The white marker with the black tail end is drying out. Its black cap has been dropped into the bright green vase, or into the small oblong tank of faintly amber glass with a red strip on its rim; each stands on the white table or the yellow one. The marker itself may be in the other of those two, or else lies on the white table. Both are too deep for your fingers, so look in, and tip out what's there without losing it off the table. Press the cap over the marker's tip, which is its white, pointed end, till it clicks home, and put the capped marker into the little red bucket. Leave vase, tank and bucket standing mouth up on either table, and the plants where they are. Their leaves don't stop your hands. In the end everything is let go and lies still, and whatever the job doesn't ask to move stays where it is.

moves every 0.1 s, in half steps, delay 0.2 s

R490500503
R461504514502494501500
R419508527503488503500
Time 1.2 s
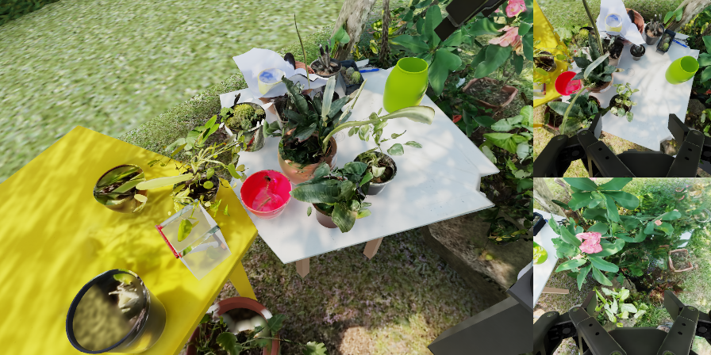C552 R720558460473588540584501554088 L563560360474588539583500555088

R373514537505480504500
R334526541504476506500
R299536537504470506500
R276552525506466506500
R258566509508464507500
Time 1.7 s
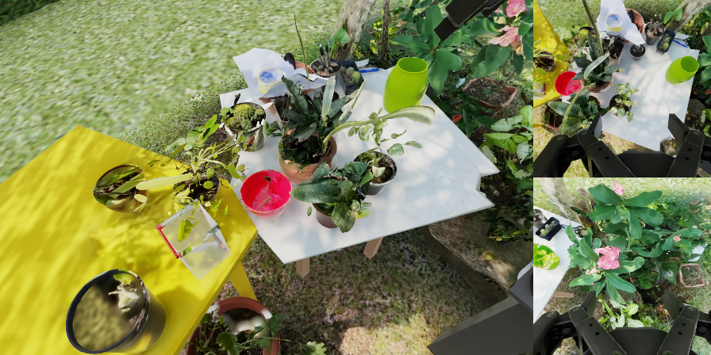C552 R694562467466586539576501565088 L563560360474588539583500555088

R250582489508464509500
R248596469506462508500
R258606447505462510500
R273614429507462511500
R298618417507466511500
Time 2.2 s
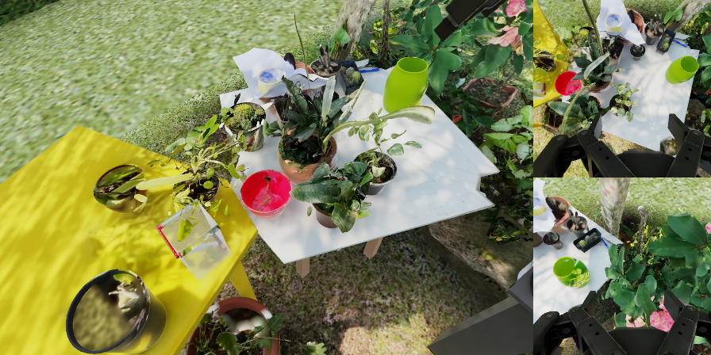C552 R639580466450581531555501584088 L563560360474588539583500555088

R326614409506468508500
R355606411504472506500
R386590419504476506500
R421570435503484505500
R453542459501490503500
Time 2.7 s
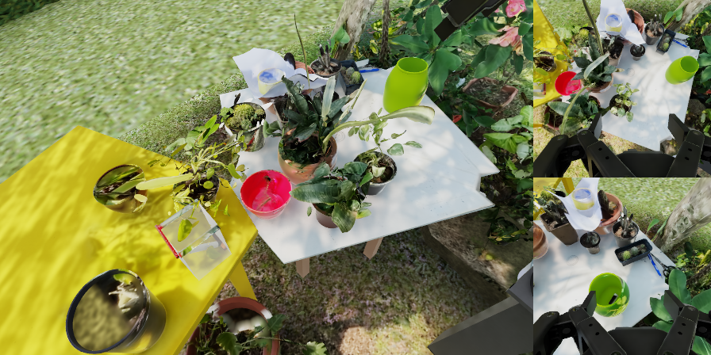C552 R597605447438576520531500595088 L563560360474588539583500555088

R481520481
R493504496
hold
hold
hold
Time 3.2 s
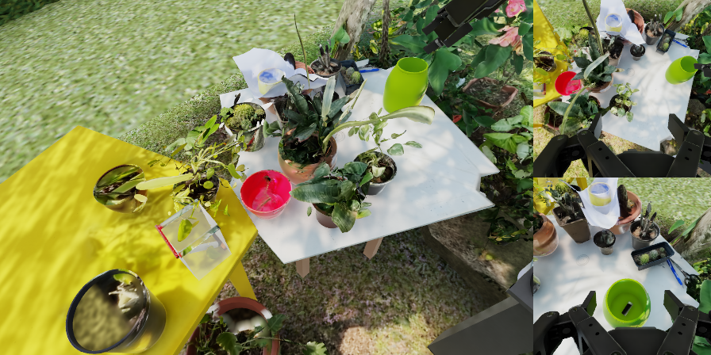C552 R589612440436575517525500597088 L563560360474588539583500555088

R496502499
R492502499501500504500
R487506502503500510500
R480508504504500514500
R477512505506500515500
R473512506504498518500
R473514506506498521500
R473516504506500525500
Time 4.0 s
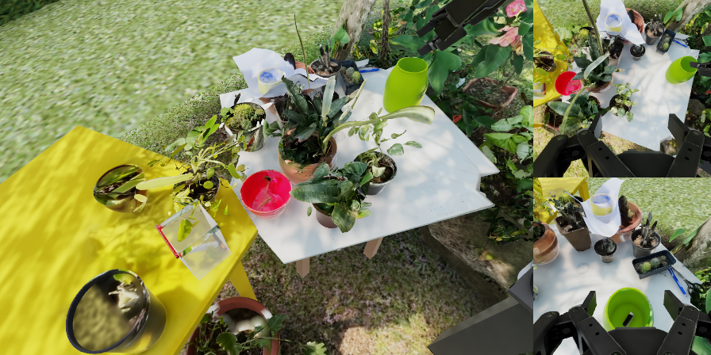C552 R584614440429568519525500597088 L563560360474588539583500555088

R477514505508500526500
R480514502507500528500
R487512502507500528500
R496512501509500530500
R502512501509500530500
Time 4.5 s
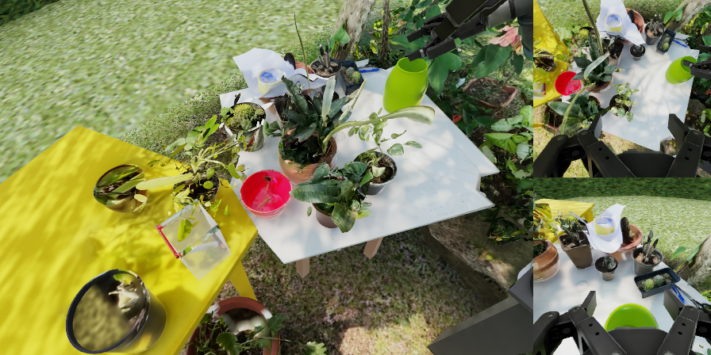C552 R579616441416551521524500597088 L563560360474588539583500555088

R509510499509500530500
R516508497507500530500
R523506495507500530500
R527506496507500528500
R531506496506502525500
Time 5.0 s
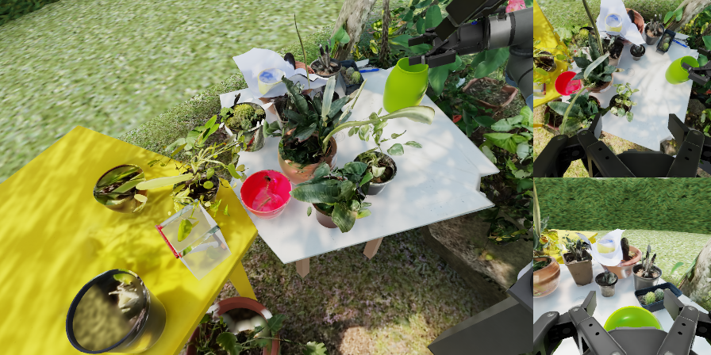C552 R580618441407527524525500597088 L563560360474588539583500555088

R534506495507502523500
R534504495506500521500
R531502496504500518500
R527502496504500514500
R522502499502502511500
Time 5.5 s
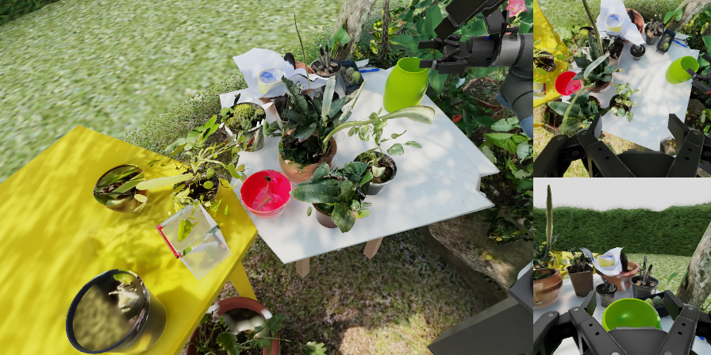C552 R587618439403507525525499597088 L563560360474588539583500555088

R513502498502500507500
R506502500
hold
hold
hold
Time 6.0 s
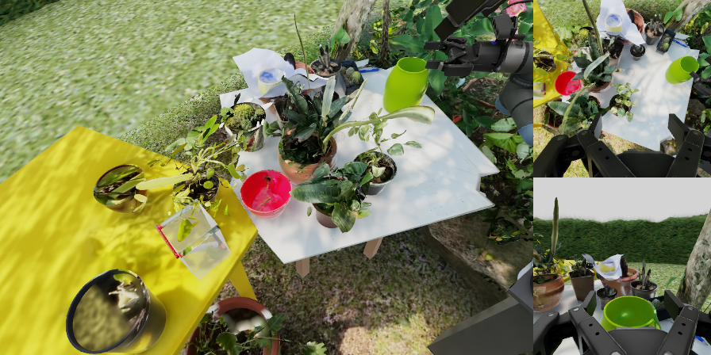C552 R590618439403500525525500597088 L563560360474588539583500555088

hold
R484518505
R451552513
R440566515
R461544510
R489514502
hold
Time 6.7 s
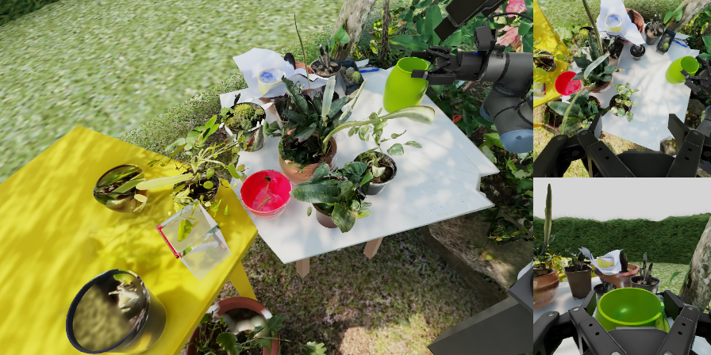C552 R583627441403500525525500597088 L563560360474588539583500555088

hold
hold
R500498500500500500468
R500500500500500500468
R500500500500500500469
R500500500500500500472
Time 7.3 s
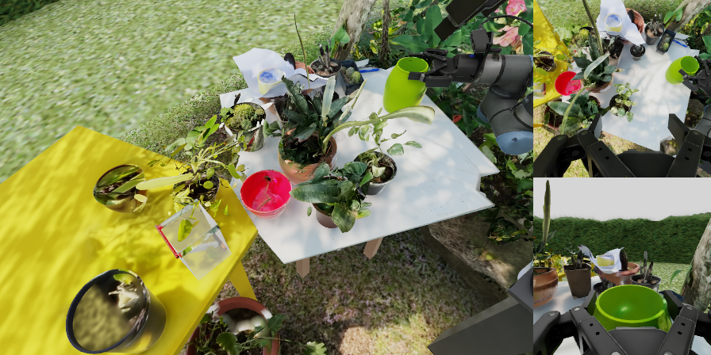C552 R582628441403500525525500597085 L563560360474588539583500555088

R500500500500500500472
R500500500500500500472
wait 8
R500470500503500499490
R501442498
R504432493516500497490
R506446489525500494490
R508464484537500491490
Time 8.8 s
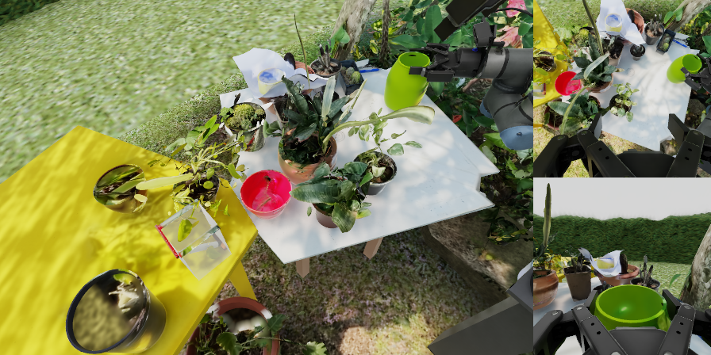C552 R582622441403501525525498597083 L563560360474588539583500555088

R508466482541500491490
R509472480544500490490
R509468480544500490490
R507470479543500491490
R507470479543500491490
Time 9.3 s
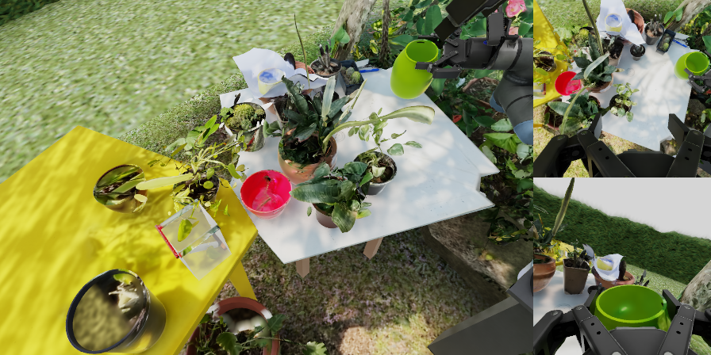C552 R584615438403501526524468592083 L563560360474588539583500555088

R509472480543500491490
R511470480544500490490
R506480487527500494490
R502488494511500498490
R501496498
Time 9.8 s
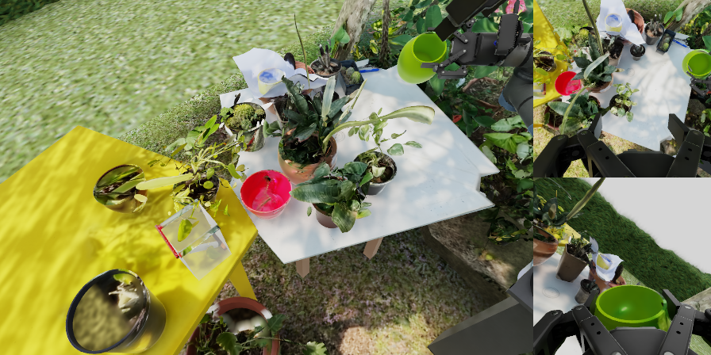C552 R586610433403500526520437575083 L563560360474588539583500555088

R501496498
R501494498
R501492498
R500494500
hold
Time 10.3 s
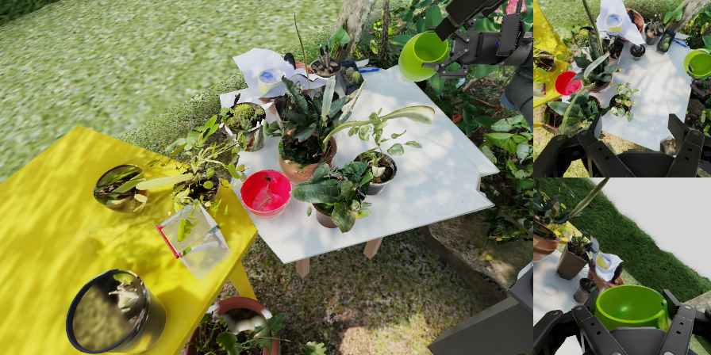C552 R586609433403501526519436574083 L563560360474588539583500555088

hold
R501502498503500499490
R499512496510500497490
R501524490521500494490
R501540484532500492490
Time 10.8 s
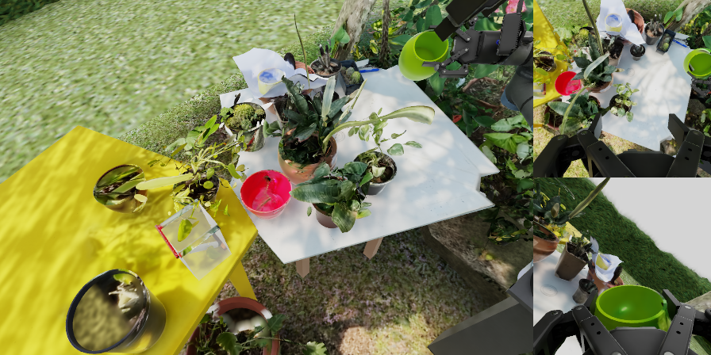C552 R586609433403500526519435573083 L563560360474588539583500555088

R503550478542500489490
R506560477549500487490
R508564475554500485490
R511568474556500483490
R512568472556500483490
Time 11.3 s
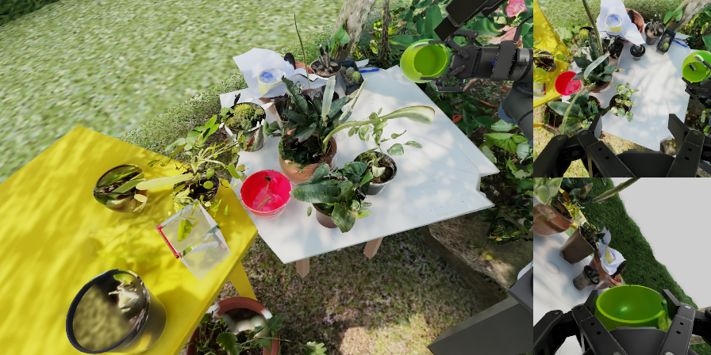C552 R587618429403499526514415550083 L563560360474588539583500555088

R515566474554500485490
R515560474551500486490
R516554478547500486490
R515546482540500488490
R513536487530500491490
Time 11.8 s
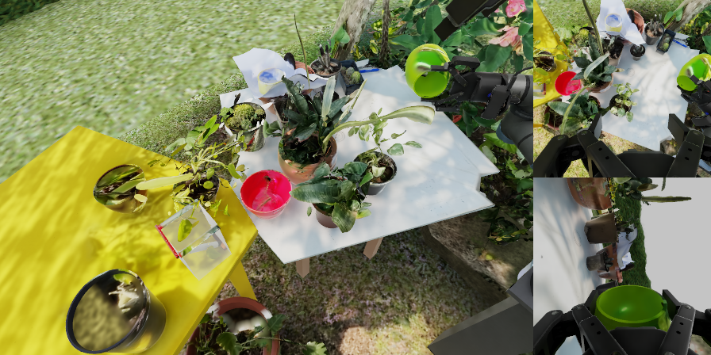C552 R590632423403500526503400509083 L563560360474588539583500555088

R508524490519500494490
R503512497508500496490
R501506498
R502504501
hold
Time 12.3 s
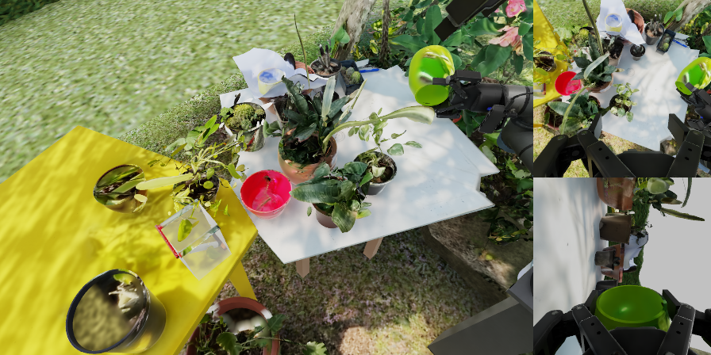C552 R592637420403500525498400491083 L563560360474588539583500555088

hold
R500504500505500497490
R500504500521500494490
R500506500539500490490
R500508500553500486490
R500510500558500484490
R500508500551500486490
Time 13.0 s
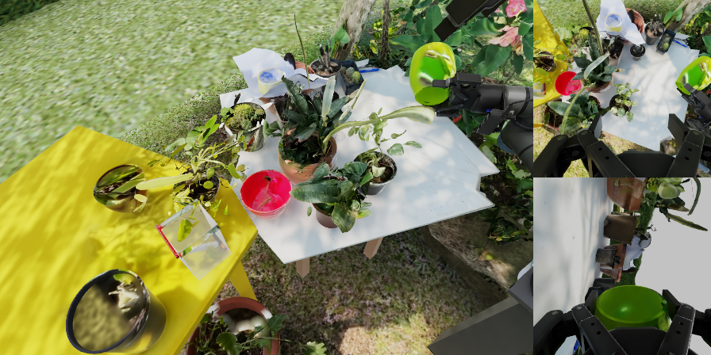C552 R592638420403500525494403476083 L563560360474588539583500555088

R499506502535500491490
R499504502516500497490
hold
hold
hold
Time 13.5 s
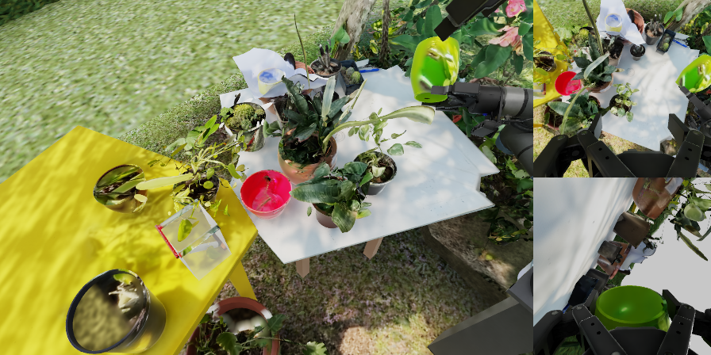C552 R592639420403500525487415449083 L563560360474588539583500555088

hold
hold
hold
hold
hold
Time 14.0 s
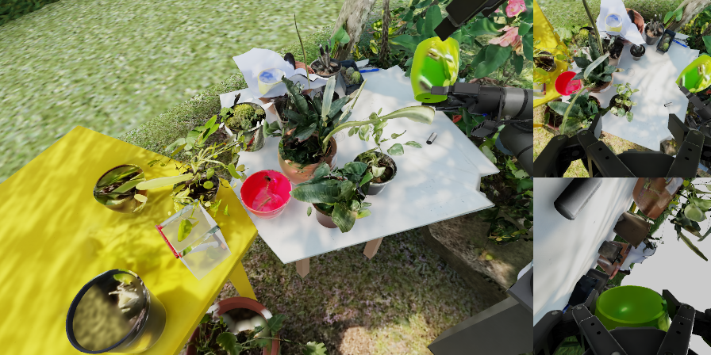C552 R592639420403500525487415449083 L563560360474588539583500555088

hold
hold
hold
hold
hold
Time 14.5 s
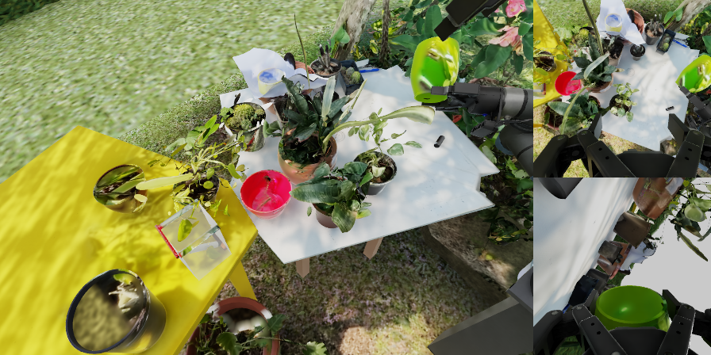C552 R592639420403500525487415449083 L563560360474588539583500555088

hold
R499492510484500503490
R497484520470502509490
R494478530458502513490
R494476530459502516490
R494476530459502516490
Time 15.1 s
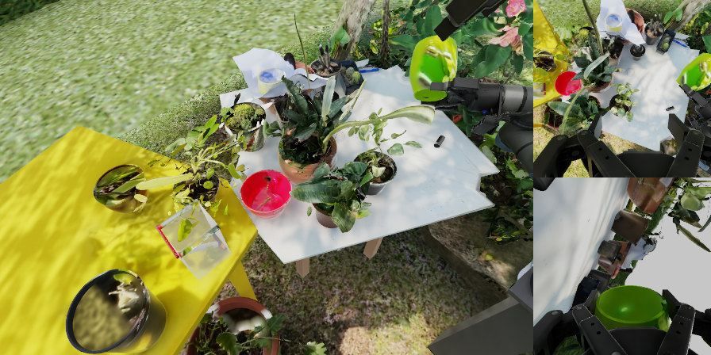C552 R592638423403500526489409459083 L563560360474588539583500555088

R495476528459502516490
R492476529457502515490
R492476529457502515490
R492476529457502515490
R495476528459502516490
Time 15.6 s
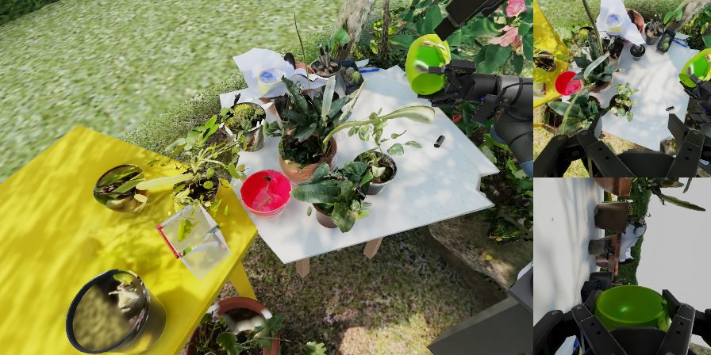C552 R590633429404497528500400492083 L563560360474588539583500555088

R494476530459502516490
R494476530459502514490
R494476530458500513490
R495474528457500515490
R495474528459502516490
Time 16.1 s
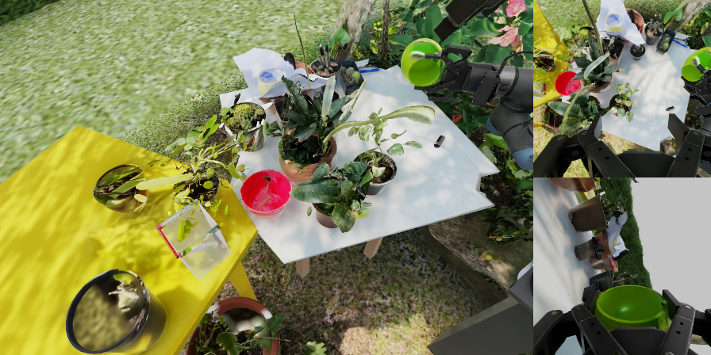C552 R589629436405496531512404525083 L563560360474588539583500555088

R492474529459502516490
R494476530459502514490
R494476530457502515490
R495476528457502515490
R492474529457502515490
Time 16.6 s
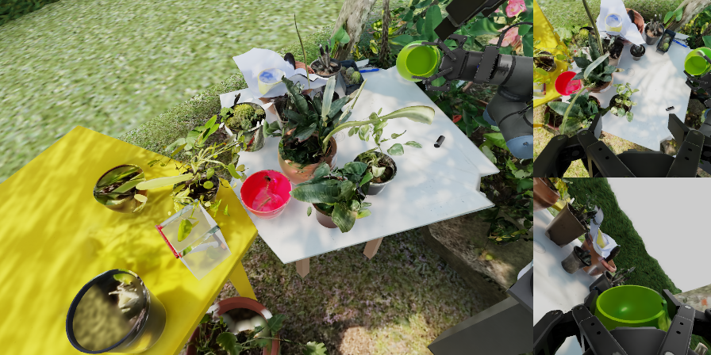C552 R588624443406496533522419554083 L563560360474588539583500555088

R494476530459502516490
R494474530459502516490
R494476530459502516490
R492474529459502514490
R494476530458502513490
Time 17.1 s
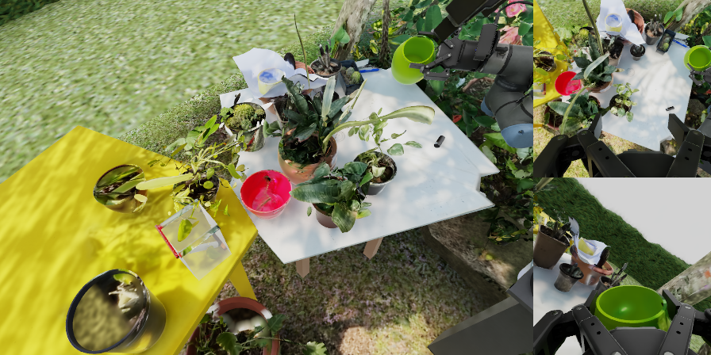C552 R586619450407497536531445577083 L563560360474588539583500555088

R494474530457502515490
R495474528457502515490
R493474527459502516490
R495474528459500516490
R494476530459502516490
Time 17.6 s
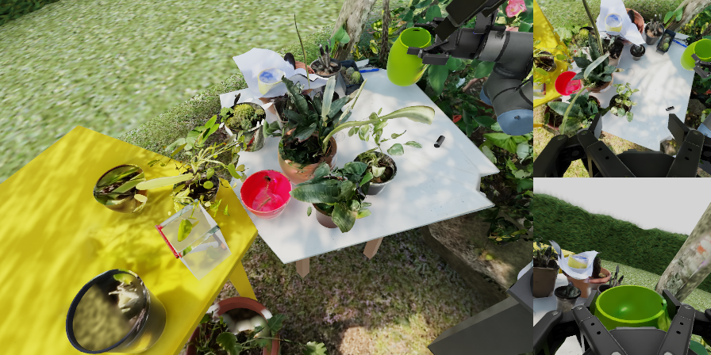C552 R585615456408499538537477590083 L563560360474588539583500555088

R498482518473500510490
R497490508488500504490
R500494500
R500496500
R500496500
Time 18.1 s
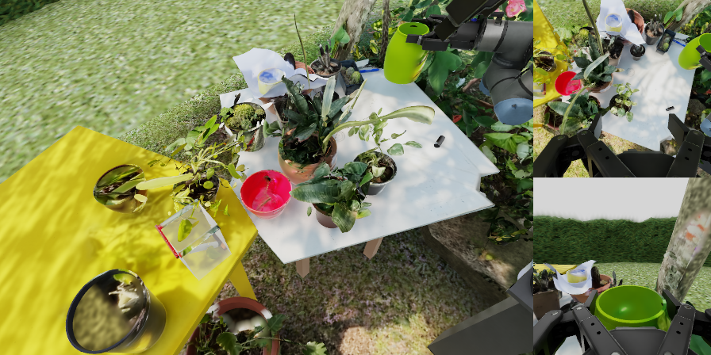C552 R584612461408500538538500592083 L563560360474588539583500555088

hold
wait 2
R497530501
R497592501
R500620500
R503582499
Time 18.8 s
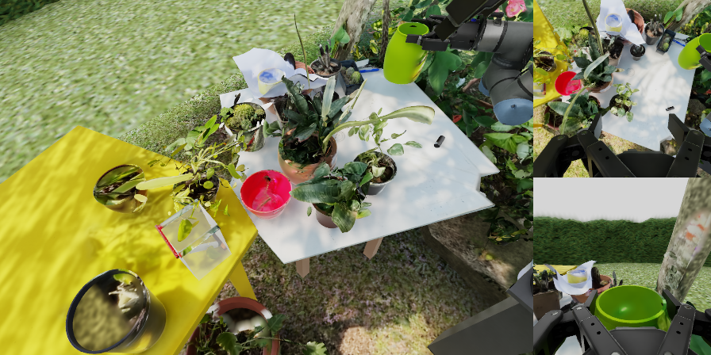C552 R584614461408500538538500592083 L563560360474588539583500555088

R503526499
hold
hold
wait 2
R500502500500500500514
R500502500500500500505
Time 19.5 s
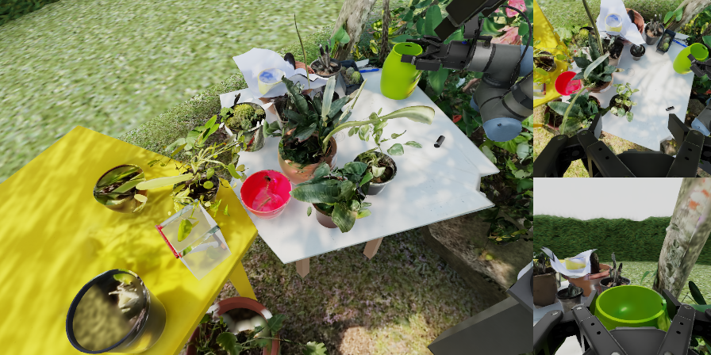C552 R584626461408500538538500592083 L563560360474588539583500555088

R500500500500500500505
hold
hold
hold
hold
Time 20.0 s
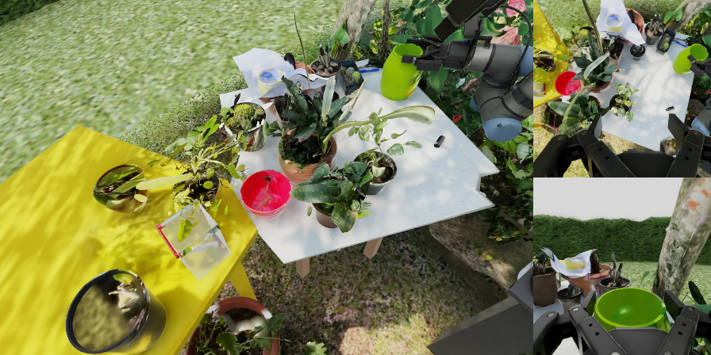C552 R584627461408500538538500592088 L563560360474588539583500555088

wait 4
R507460498499500497500
R513420494498500493500
R542402483494500481500
R567416470489500471500
R586426464483500463500
R584426463483500463500
R552452478491500478500
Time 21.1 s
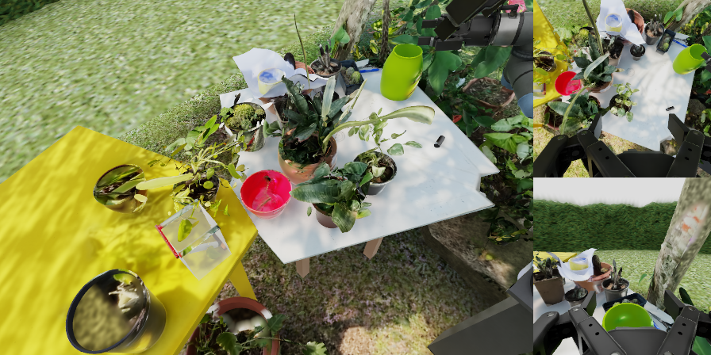C552 R593611457409515538538499592088 L563560360474588539583500555088

R522478491496500492500
hold
hold
hold
hold
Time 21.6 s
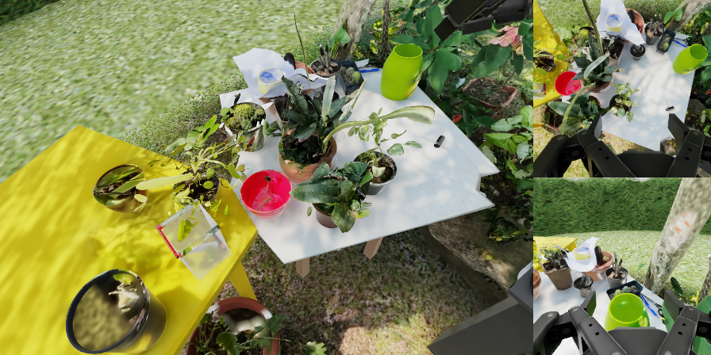C552 R601604453412529537538500592088 L563560360474588539583500555088

R497502497501498498500
R489512488505494491500
R481528476509486480500
R470542463512476470500
R467556449514468465500
R466566438516462459500
R472574427515456455500
R481576420514448452500
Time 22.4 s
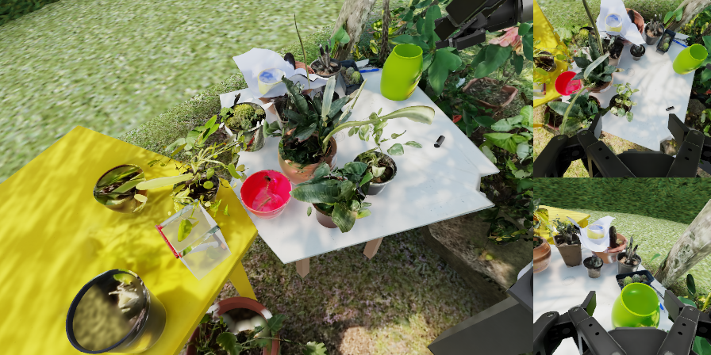C552 R596613446414544525522486597088 L563560360474588539583500555088

R490576412512444453500
R502570408508440456500
R513564405505440460500
R524554405502440463500
R530544407499442466500
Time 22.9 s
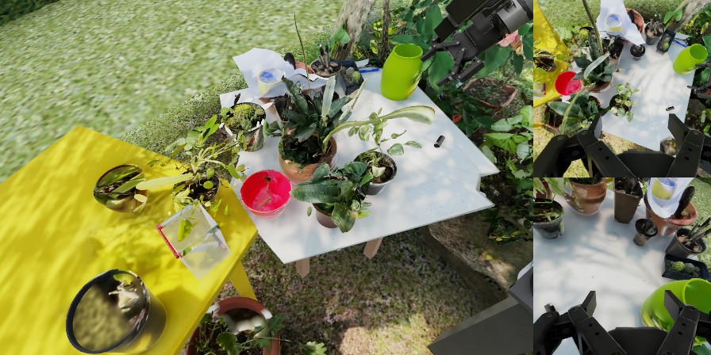C552 R594631427431573497473478594088 L563560360474588539583500555088

R536532413495446471500
R537520422491452476500
R536512432489458482500
R531504445490466486500
R524502460493476489500
